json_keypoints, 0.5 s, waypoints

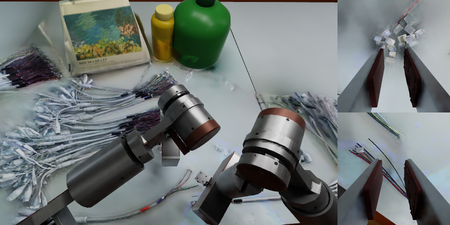R 338 -52 54, 0 0 -100, 74 -68 0, 20. L 482 55 23, 0 0 -100, 100 -5 0, 19. Camera 303 87 587, 49 -7 -87, -6 -100 4
{"right": {"points": [338.5, -51.9, 173.8, 323.5, -38.0, 53.8, 353.2, -65.3, 53.8]}, "left": {"points": [482.2, 54.7, 143.2, 501.8, 53.8, 23.3, 462.9, 55.8, 23.2]}}

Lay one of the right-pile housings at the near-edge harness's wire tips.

{"right": {"points": [417.0, -214.3, 175.5, 408.6, -187.5, 55.4, 426.1, -241.1, 55.5]}, "left": {"points": [481.2, 55.0, 136.0, 492.5, 54.6, 16.0, 470.1, 55.8, 16.0]}}
